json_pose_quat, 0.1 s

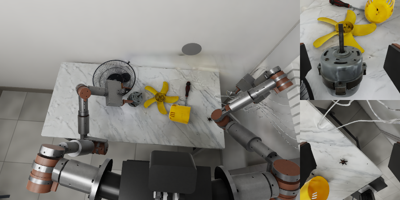R 464 -445 219, 2 2 -100, -71 -70 -3, 72. L 459 197 147, 17 -83 -54, -98 -20 1, 72. Camera -24 54 1246, 39 2 -92, 6 -100 1
{"right": {"position": [0.464, -0.445, 0.219], "rotation": [0.015, -0.923, 0.384, -0.007], "gripper": 0.072}, "left": {"position": [0.459, 0.197, 0.147], "rotation": [0.307, 0.681, -0.551, 0.371], "gripper": 0.072}}

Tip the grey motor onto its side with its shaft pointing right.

{"right": {"position": [0.465, -0.445, 0.221]}, "left": {"position": [0.463, 0.194, 0.145], "rotation": [0.304, 0.683, -0.549, 0.373], "gripper": 0.058}}
